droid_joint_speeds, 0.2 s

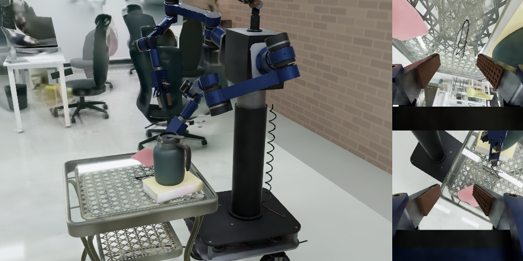R joints -4 26 -105 115 65 -74, 337 -230 288, -13 28 -95, 85 53 4, 56. L joints 13 105 -63 142 -78 -120, 413 -8 125, 60 4 -80, -23 96 -13, 62. Torso joints 78. Base. Camera 724 1766 887, -25 -91 -34, -96 27 0

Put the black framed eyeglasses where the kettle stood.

done
